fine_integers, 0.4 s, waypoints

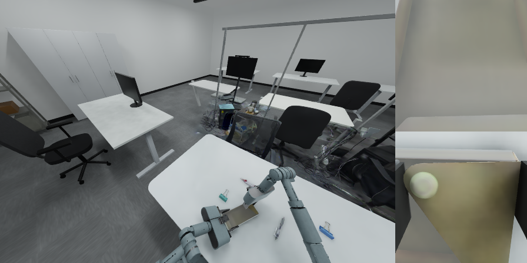R 466 -311 40, -4 11 -99, 36 -93 -12, 51. L 395 -189 26, 29 -78 -55, -94 -35 0, 75. Base. Camera 212 1 797, 79 0 -62, 0 -100 0
46574,-31089,3997,-29756,-5531,297,5101,39527,-18861,2562,19472,-13483,10537,7490,0,0,0

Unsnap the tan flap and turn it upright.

46611,-31252,4204,-28444,-5293,638,952,39543,-18839,2542,19480,-13485,10529,3363,0,0,-1
